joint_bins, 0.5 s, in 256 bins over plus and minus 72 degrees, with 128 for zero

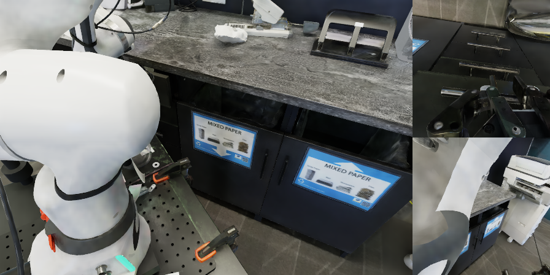R joints 59 43 12 -112 -51 159 72, 191 604 -105, 21 14 -97, -67 74 -4, 29. Camera 55 -263 436, 35 62 -70, 87 -49 0

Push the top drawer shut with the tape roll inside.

129 131 126 133 126 128 128 82
